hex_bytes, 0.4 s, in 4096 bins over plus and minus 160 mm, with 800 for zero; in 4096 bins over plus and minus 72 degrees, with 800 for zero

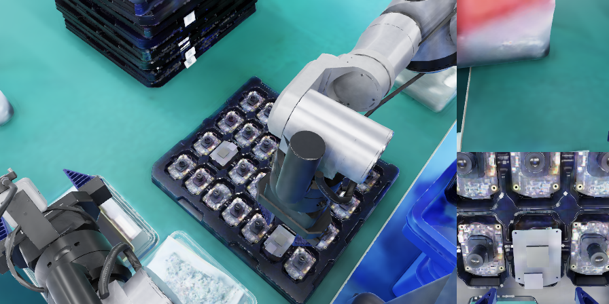R 94 619 211, 0 100 0, 74 0 -67, 53. L -288 508 230, -64 28 72, 75 1 67, 103. Camera 701, 0 86 51, 100 0 0

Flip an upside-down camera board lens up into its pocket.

7F080F8C47F67EE7F0795800800800800800800000
